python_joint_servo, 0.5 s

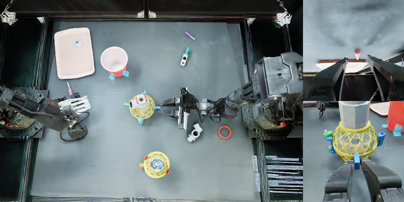R joints 1 22 60 8 -68 -2, 14 -49 47, 9 96 -25, 100 -10 0, 8. L joints -18 2 55 34 62 28, 63 291 31, 58 19 -79, -32 95 -1, 31. Camera -207 -15 934, 27 -1 -96, 0 -100 1
right.servo_j([0.011, 0.380, 1.044, 0.135, -1.190, -0.030])
right.gripper.move(0.008)
left.servo_j([-0.317, 0.036, 0.961, 0.599, 1.087, 0.493])
left.gripper.move(0.031)

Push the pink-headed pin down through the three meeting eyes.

right.gripper.move(0.000)
left.servo_j([-0.272, 0.073, 0.994, 0.646, 1.015, 0.457])
